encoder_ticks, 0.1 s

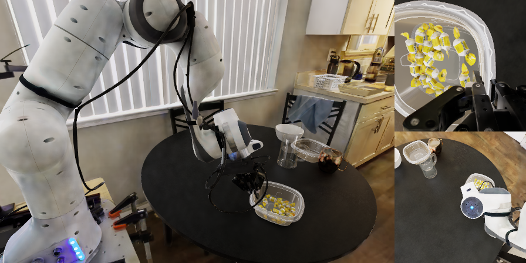R joints 0 38 -10 -119 -63 163 26, 589 -121 42, 20 -40 -90, -41 80 -45, 9. Camera 51 -508 583, 52 75 -41, 82 -57 1
2046,2477,1936,690,1335,3903,2345,9

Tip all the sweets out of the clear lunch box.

2030,2458,1953,681,1353,3893,2319,9
